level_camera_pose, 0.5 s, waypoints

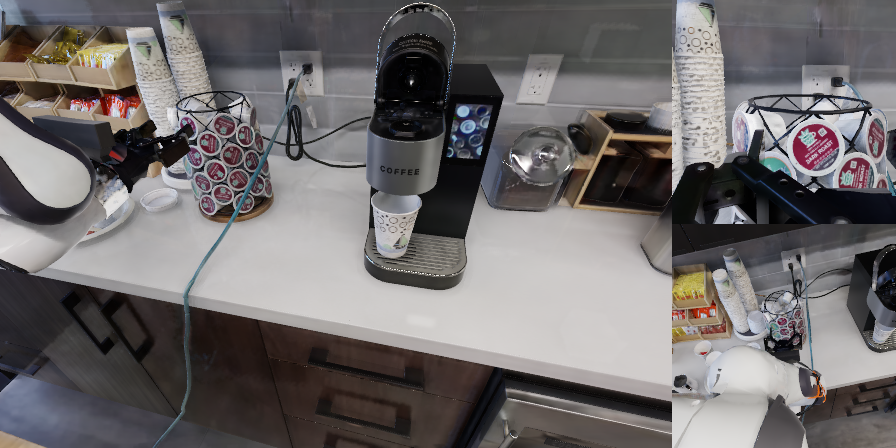R -325 224 625, 34 -17 93, 94 0 -34, 89. Camera 483, -2 60 80, 100 3 0
R419556406534483593594500466089

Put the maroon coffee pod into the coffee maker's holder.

R421558414534483593594499466088
